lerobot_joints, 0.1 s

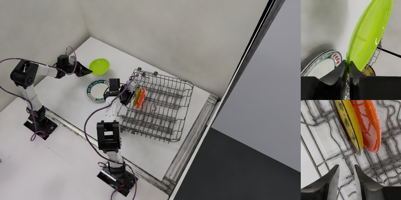R joints 35 96 76 -35 28 35, 372 -123 151, 68 -9 -73, -16 -99 -3, 23. L joints 10 103 47 23 30 -74, 446 267 94, 80 -37 -47, 44 -16 88, 5. Camera -151 -598 1257, 45 28 -85, 53 -85 0
{"right_j1.pos": 35.0, "right_j2.pos": 96.2, "right_j3.pos": 75.9, "right_j4.pos": -34.9, "right_j5.pos": 27.7, "right_j6.pos": 35.4, "right_grip.pos": 27, "left_j1.pos": 9.8, "left_j2.pos": 103.3, "left_j3.pos": 47.1, "left_j4.pos": 23.3, "left_j5.pos": 30.2, "left_j6.pos": -74.3, "left_grip.pos": 6}

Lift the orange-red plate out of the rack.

{"right_j1.pos": 36.8, "right_j2.pos": 93.9, "right_j3.pos": 71.2, "right_j4.pos": -30.5, "right_j5.pos": 38.8, "right_j6.pos": 29.9, "right_grip.pos": 29, "left_j1.pos": 15.1, "left_j2.pos": 106.0, "left_j3.pos": 47.0, "left_j4.pos": 21.1, "left_j5.pos": 32.8, "left_j6.pos": -68.7, "left_grip.pos": 0}
